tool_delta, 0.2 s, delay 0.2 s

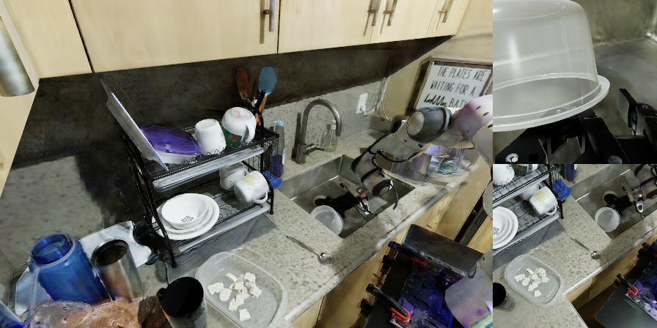R 333 782 827, -90 39 -21, -23 -1 97, 29. Camera 659, -1 52 85, 100 1 0

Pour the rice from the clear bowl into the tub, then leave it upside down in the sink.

R474505462503475500499
